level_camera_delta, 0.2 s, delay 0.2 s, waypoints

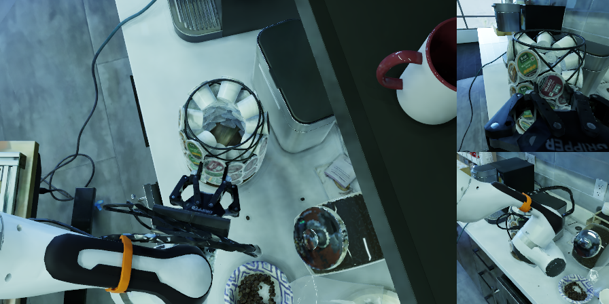R -29 947 234, 19 28 94, 98 0 -19, 48. Camera 1157, 0 96 27, 100 0 0

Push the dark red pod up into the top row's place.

R499499497503501499490
